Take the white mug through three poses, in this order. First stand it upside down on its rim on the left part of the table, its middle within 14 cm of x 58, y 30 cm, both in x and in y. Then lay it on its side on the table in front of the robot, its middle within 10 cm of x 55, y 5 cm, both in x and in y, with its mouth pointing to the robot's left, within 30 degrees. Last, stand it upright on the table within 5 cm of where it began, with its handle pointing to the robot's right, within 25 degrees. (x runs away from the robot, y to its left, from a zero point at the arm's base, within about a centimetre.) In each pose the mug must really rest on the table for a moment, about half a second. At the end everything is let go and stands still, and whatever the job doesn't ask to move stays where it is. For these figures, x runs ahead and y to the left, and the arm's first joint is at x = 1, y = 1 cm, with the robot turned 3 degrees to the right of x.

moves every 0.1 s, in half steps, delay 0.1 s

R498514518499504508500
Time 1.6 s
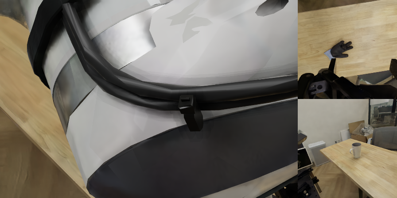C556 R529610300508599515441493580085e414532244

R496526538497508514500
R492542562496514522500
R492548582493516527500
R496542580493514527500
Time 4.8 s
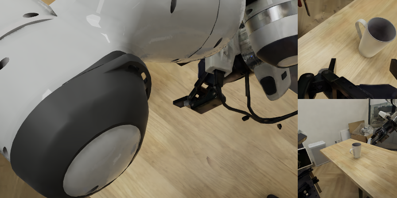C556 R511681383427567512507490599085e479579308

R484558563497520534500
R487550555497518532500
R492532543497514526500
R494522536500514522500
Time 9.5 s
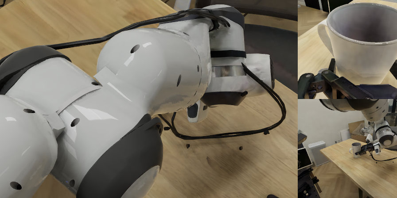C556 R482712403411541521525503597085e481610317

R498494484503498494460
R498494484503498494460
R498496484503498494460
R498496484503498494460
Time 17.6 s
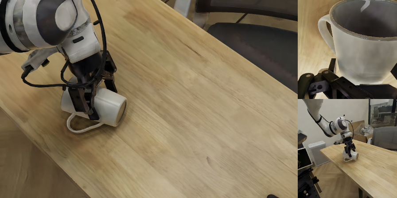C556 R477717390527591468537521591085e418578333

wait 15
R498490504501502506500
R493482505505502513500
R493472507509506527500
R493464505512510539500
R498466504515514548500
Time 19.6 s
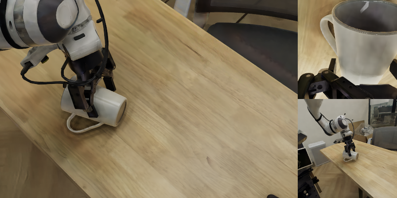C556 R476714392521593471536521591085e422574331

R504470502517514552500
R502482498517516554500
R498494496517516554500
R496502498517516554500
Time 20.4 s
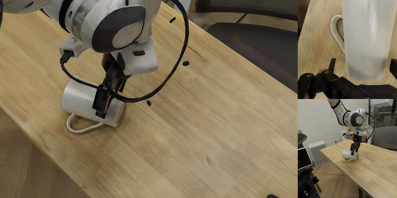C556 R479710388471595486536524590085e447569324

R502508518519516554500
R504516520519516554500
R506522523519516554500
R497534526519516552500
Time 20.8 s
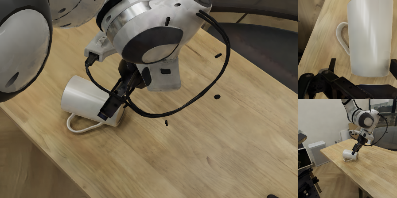C556 R479708387448585496536526590085e458571320

R491542529517516550500
R483546530515512536500
R477550530510508523500
R473546529507506515500
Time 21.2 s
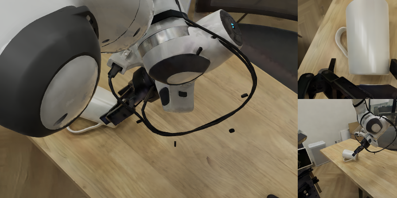C556 R479712387434575504536527590085e466577319

R473536529505504511500
R483528530505504509500
R493524527505506507500
R499522526505506507500
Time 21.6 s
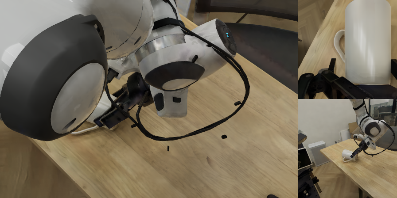C556 R475714387432574503534527590085e467579320

R502522524505506507500
R502522524503506506500
R502522524503506506500
R502520520504504504460
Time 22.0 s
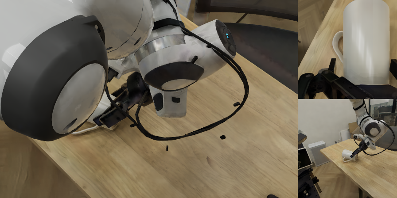C556 R475715389432573505536527589085e467581320

R503514512502502504460
R501506506502500502460
R504502502500500500460
R504502502500500498460
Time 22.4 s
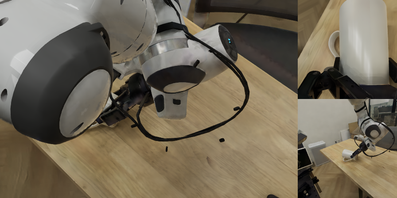C556 R475716391430571506536527589073e467583321

R502502500500500498460
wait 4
R502496498
R502488498
R502474498
R500458498
R500458498
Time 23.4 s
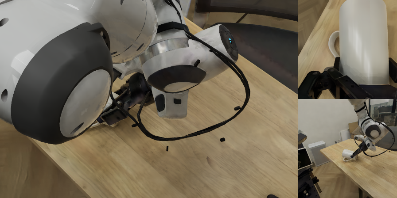C556 R475716391431572507536526590073e467584321

R498458498
R494460495
R492462495
R490462495
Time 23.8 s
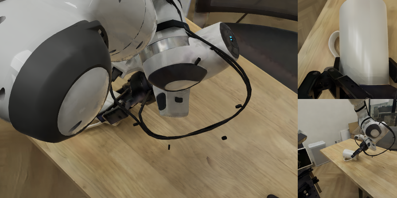C556 R476716391431572507536526590073e467583321

R490462495
R491464493
R489472491
R489482489
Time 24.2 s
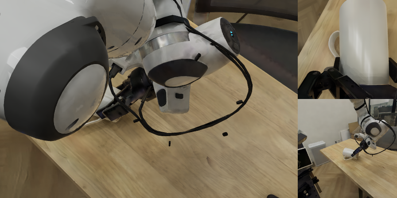C556 R476712392432573507536525590073e466581321

R493492489
R497500494
R498504498
R502504500
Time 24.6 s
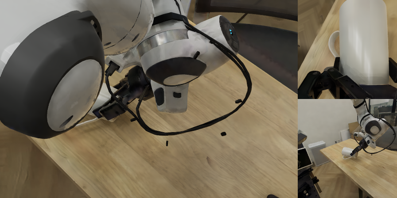C556 R475711390431572507536526589073e466579320

R502504502
R504504502
R504504502
R504504502
R504504502
R504504502
R504504502
R502490504501496490490
R499476506500492478490
R497464508500486464490
R489454507499482454490
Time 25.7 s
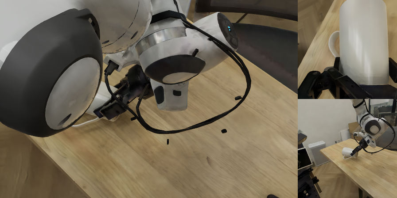C556 R476710392435576505535524590073e463576320

R482450500499480448490
R481450492499480446490
R483454486499482446490
R488458483499482446490
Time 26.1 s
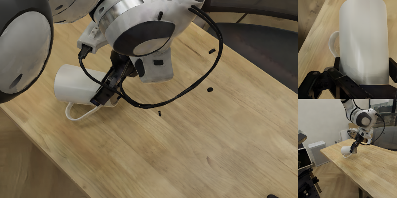C556 R473704395457590499531516594073e452567320

R490462481501482448490
R492464483501480448490
R491466485501480448490
R491466489503480448490
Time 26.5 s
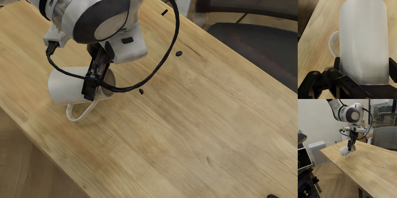C556 R472701395482598495524510596073e440560319

R489466491503480448490
R489466493503480448490
R486466495503480448490
R486466497505478448490
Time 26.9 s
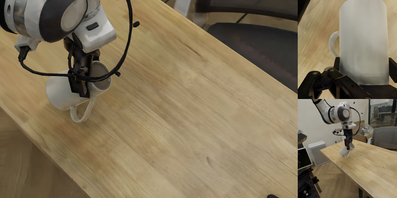C556 R470698395509599493517506598073e428556318

R486468499505478450490
R484470500505478450490
R486474503505478452490
R487480507505476450490
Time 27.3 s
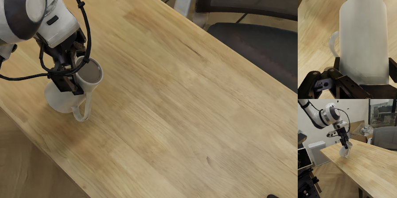C556 R466694395534594495508503600073e413556317

R489488511505474450490
R491494513505474448490
R492498517505474448490
R492500519503474446490
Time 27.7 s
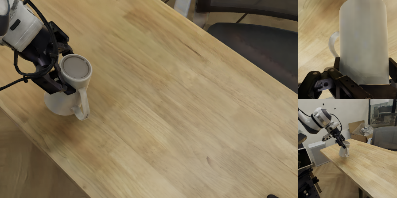C556 R463694395556583499499502600073e397560316

R492504521503474446490
R494508523504472444490
R502502524504478458490
R509502527503484472490
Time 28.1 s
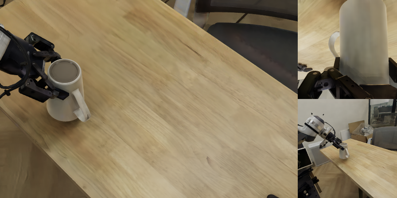C556 R459697394574567505490503599073e381570315

R515500530504488484490
R519494528503492492490
R518494526502492496490
R514498523502492496490
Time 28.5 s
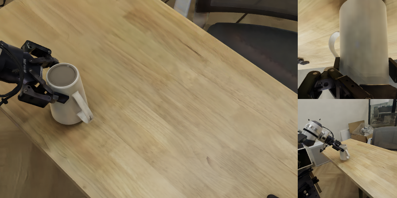C556 R459700395577563507488504599073e375577315

R512500521502492498490
R510504521502494498490
R510508519502494498490
R508506519502494498490
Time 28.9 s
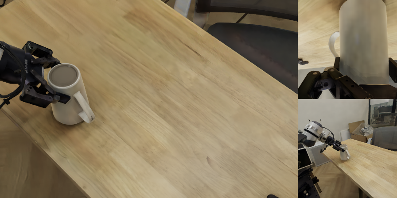C556 R460701395577563507488504599073e375578316

R508504519502494498490
R508504517502494498490
R508502517502494498490
R508502517502494498514
R508502517502494498512
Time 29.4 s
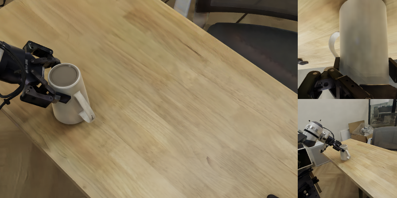C556 R460701396578563507488503599073e375578316

R507502515502494498512
R507502511500494498507
R503500506
hold
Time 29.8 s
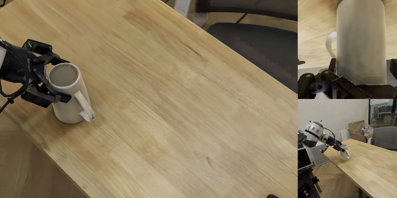C556 R461701398578562510485503599085e375580316

hold
R498496500
R498496500
R498496500
R498496498
R498498498
R496498498
R496498498
R496498498
R496498498
R496498498
R496498498
R496498498
R496498498
R496498498
R498498498
R498498496
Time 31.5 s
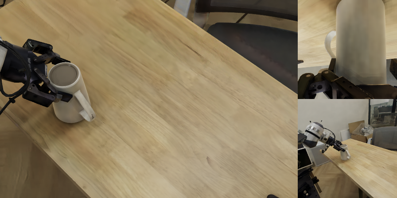C556 R461701398578562510485503599085e375580316

R500498496
R500498496
R500500496
R501500494
R503500494
R491492491500508502500
R481484488500516502500
R471476485501530506500
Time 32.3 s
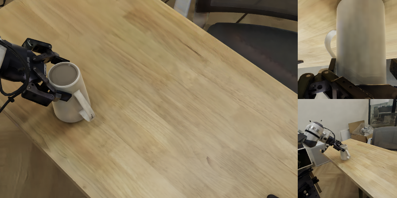C556 R461700398578562509486503599085e375579316

R459476488501542508500
R454478497503550512500
R453482507503554514500
R466494515505556515500
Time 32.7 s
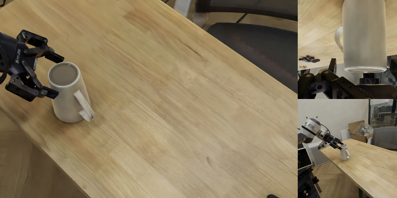C556 R455693395578563493507502600085e378574315

R480504520505558515500
R490514519505558515500
R494522520505558513500
R496530520507560511500
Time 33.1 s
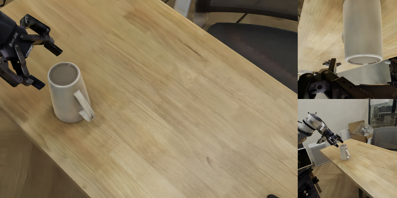C556 R454689396569567474533502594085e384574320

R496536520507560509500
R496542520507558507500
R494546521507558507500
R494548520508558505500
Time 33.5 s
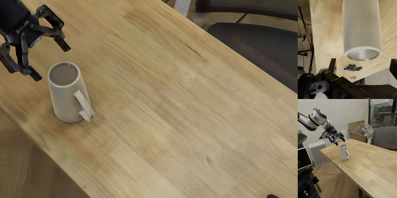C556 R455688397556572459558501581085e391577325

R492548519508558505500
R492548519506558505500
R492548519505558507500
R490548519507558507500
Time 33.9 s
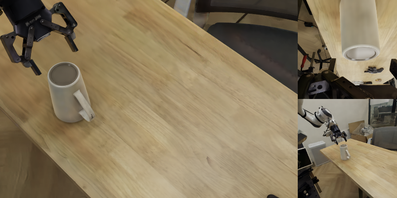C556 R456687398542574448579499562085e399582331

R490550519508558505500
R490548517508558505500
R486548515508558505500
R487548513508558505500
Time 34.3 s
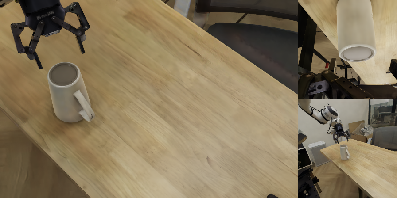C556 R458687399525578442593498538085e407585334

R487548513508558505500
R485548513508558505500
R485546511506558505500
R483546510506554505500e532550517
